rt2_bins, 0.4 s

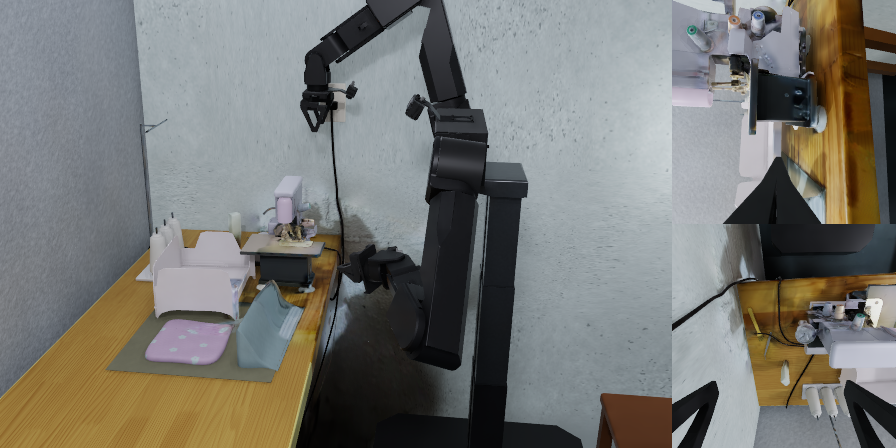R 366 -241 366, 0 1 -100, 1 100 1, 99. L 258 67 87, 84 -50 -22, -25 0 -97, 0. Camera 40 1715 805, 13 -93 -34, -99 -14 0

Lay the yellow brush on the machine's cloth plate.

0 128 128 128 128 128 128 2 123 185 128 123 139 95 255
